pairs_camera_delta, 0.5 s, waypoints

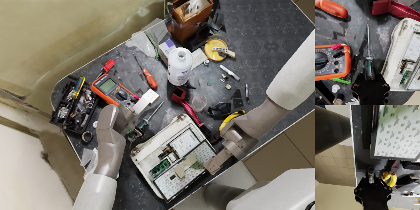R 309 146 962, 29 15 95, -62 -73 30, 16. L -77 100 967, 16 24 96, 76 59 -27, 30. Camera 985, -1 -26 -97

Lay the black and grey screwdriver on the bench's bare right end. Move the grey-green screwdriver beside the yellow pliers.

R: position x=+17 y=-57 z=-43 rotation rx=-0.7 ry=-0.4 rz=-1.7 grip=-16 | L: position x=+26 y=+10 z=-55 rotation rx=-0.3 ry=+0.1 rz=+0.3 grip=-18
